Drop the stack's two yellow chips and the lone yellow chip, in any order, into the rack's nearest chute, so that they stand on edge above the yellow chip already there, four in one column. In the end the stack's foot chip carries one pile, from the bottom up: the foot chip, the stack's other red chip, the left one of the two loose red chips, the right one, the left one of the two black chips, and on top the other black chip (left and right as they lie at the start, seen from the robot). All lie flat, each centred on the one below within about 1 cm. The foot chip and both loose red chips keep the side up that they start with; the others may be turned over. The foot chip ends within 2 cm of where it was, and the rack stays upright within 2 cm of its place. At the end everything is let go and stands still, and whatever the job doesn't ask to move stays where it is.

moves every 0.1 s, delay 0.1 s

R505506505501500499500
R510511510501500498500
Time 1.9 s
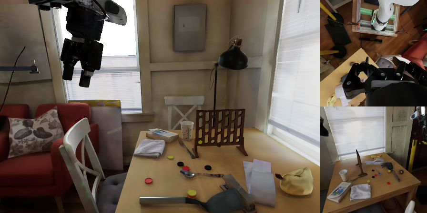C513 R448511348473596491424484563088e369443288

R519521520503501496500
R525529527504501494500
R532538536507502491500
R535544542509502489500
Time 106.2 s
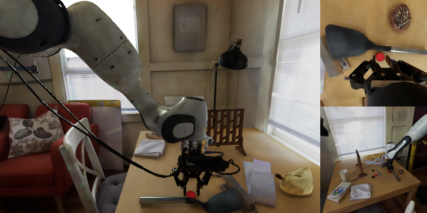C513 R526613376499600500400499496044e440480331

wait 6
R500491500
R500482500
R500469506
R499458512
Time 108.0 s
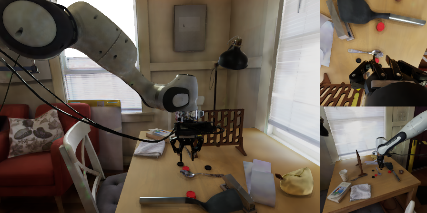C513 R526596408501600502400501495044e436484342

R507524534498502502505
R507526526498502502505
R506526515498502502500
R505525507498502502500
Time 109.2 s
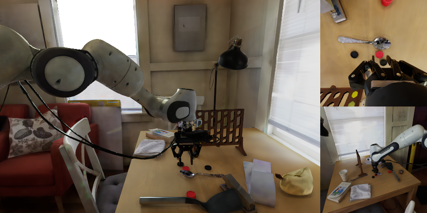C513 R528610420501600502400501496049e440501349

R500499496
R499499496
R500499497
R500500498
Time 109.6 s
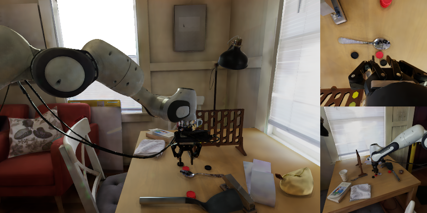C513 R528610419500600500400500497049e440501349

hold
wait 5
R500504500
R500510500
R500513500
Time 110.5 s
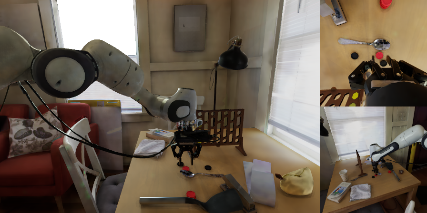C513 R527610419500600500400500497049e440502349

R500516500
R501514501
R503511502
R504507503
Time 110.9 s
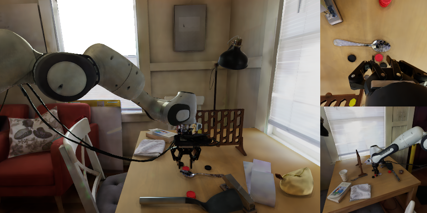C513 R526615418498600499400498497049e440503349

R505504503
R504502503
R504501503
R504501503
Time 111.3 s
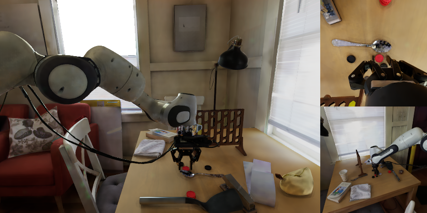C513 R527615418498600499400498497049e441505349

R504501503
R503502502
R503502502
R501501501
hold
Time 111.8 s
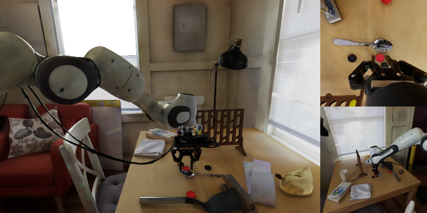C513 R527616419500600500400500497049e441505350

hold
hold
R499500499500499500473
R499500499500499500473
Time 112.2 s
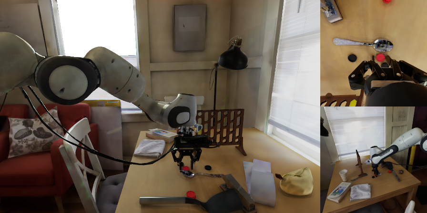C513 R528616419500600500400500497046e441505350

R499500499500499501476
R499500499500500501486
R498500499500500501491
R498500499500500501491
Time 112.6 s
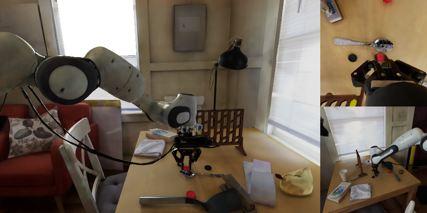C513 R528615419500600500400500497031e441504349

R498500499500500501491
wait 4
R498491499
R498482499
R498467494
R497453489
R494447470
R491447452
R487458435
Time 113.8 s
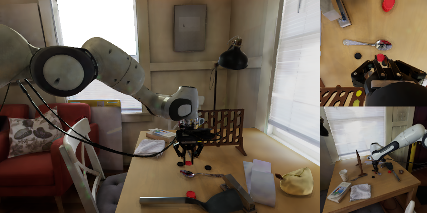C513 R530604415501600501400501498031e440496346

R484469425
R482482427
R481491432
R482499441
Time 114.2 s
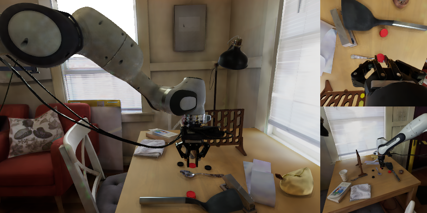C513 R530598393499600498400499498031e439483337

R483504449
R486509460
R489513469
R492515481
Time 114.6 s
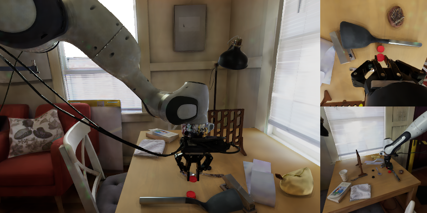C513 R527603378498600498400498497031e438477331

R495515489
R498512496
R501510501
R503506503502500498490
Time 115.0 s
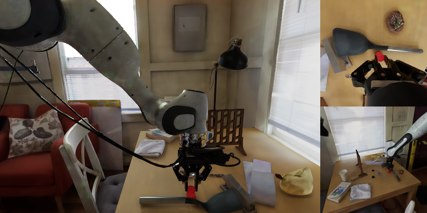C513 R525608375498600498400498497031e438477330

R505503503
R505501503502500498490
R506500504502500498490
R506500504502500498490
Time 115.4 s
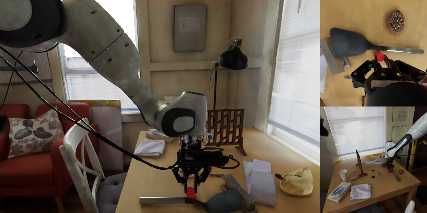C513 R525609375498600498400498497031e439478330

R506500504502500498490
R505500503
R503500502
R501500502
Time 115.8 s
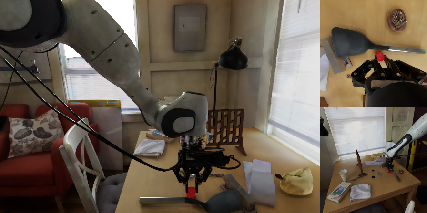C513 R526608375499600500400499497031e439478330

hold
hold
R500503501
R500506501
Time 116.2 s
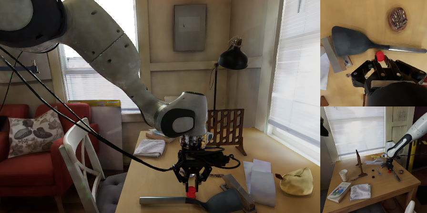C513 R526609376499600500400499497031e439478331

R501507501
R501507501
R501505501
R502503501
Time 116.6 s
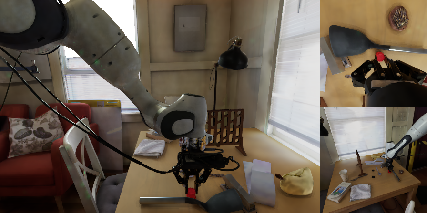C513 R526611376499600500400499497031e439479331

R502501501
R502500501
R502500501
R502500501
R502500501
R502500501
R502500501500500500514
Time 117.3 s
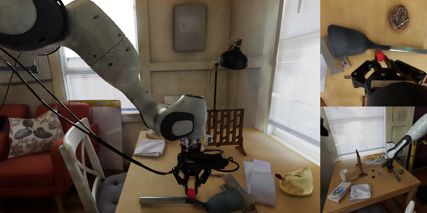C513 R526611376499600500400499497031e439479331

R502500501500500500513
R501500500500500500513
hold
hold
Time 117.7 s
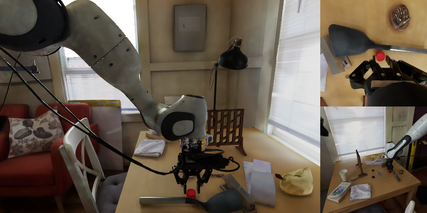C513 R526611376500600500400500497044e439479331

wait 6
R500490501
R500481501
R499469512
R495459522
R490458544
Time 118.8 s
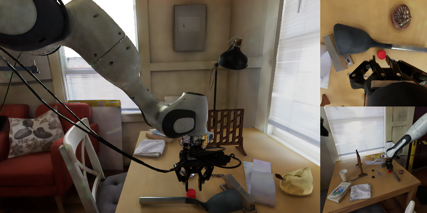C513 R528607379501600501400501496044e438478332

R487462561
R486473573
R487484577
R492497573499502502500
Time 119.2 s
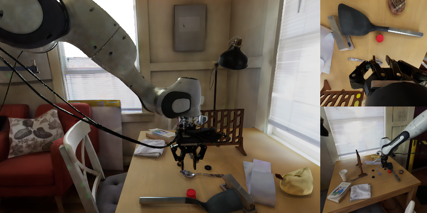C513 R524596399501600501400501494044e435479338

R497507568499503501500
R501515559498503501500
R502518553498503501500
R504522543498503501505
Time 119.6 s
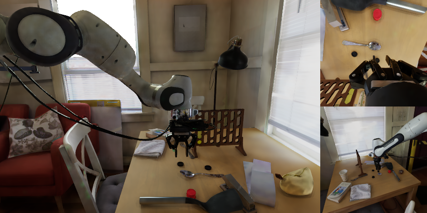C513 R521598419500600501400500495044e435487346

R505525536498502501505
R506526524498502500500
R506527514498503500500
R506523506498503500500
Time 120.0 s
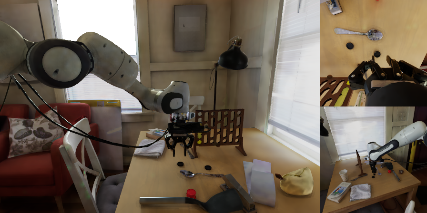C513 R521605428500600502400500494049e437498352

R505518501498503500500
R504509499498502500500
R503503498
R503499498
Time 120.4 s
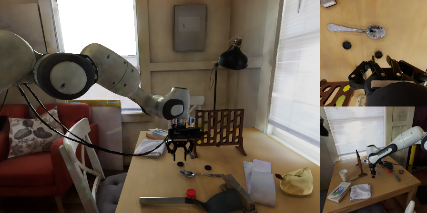C513 R522610429499600502400500495049e437503353

R502498497
R501498497498502500500
R500499496498502500500
R500500496
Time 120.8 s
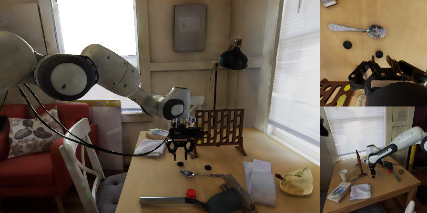C513 R522610429500600502400500496049e438504353

R501500497
R501500498
hold
hold
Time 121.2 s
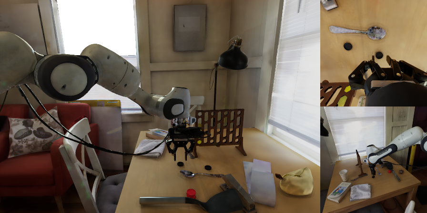C513 R522610429500600500400500497049e438504353

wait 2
R499505500
R499510500
R499513500
R500515501
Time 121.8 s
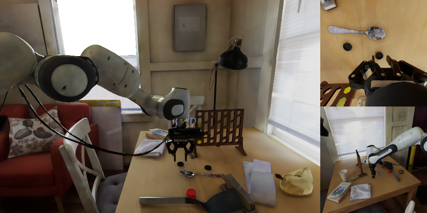C513 R522611428499600499400499497049e438505353

R502513502
R503511503
R504507503
R504505503
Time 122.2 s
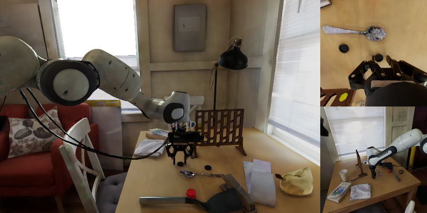C513 R521615428498600499400498497049e438507354

R504502503
R504501503
R503501503
R503501503
R503501503
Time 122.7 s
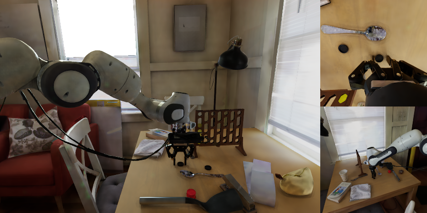C513 R521615428499600499400499497049e438508354

R502501502
hold
hold
hold
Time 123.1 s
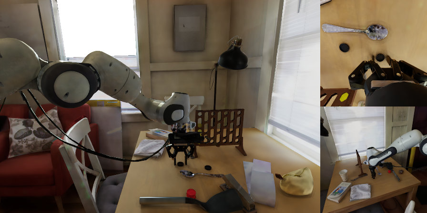C513 R522616429500600500400500497049e438508354

hold
R499500499500500501473
R499500499500500501473
R499500499500500501476
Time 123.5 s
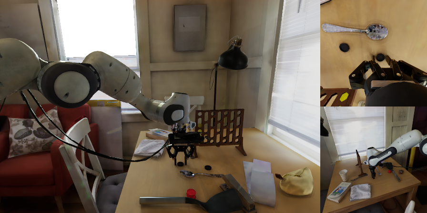C513 R522616429500600500400500497036e438508354

R499500499499500501486
R499500499499500501491
R499500499499500501491
R498500499499500501491
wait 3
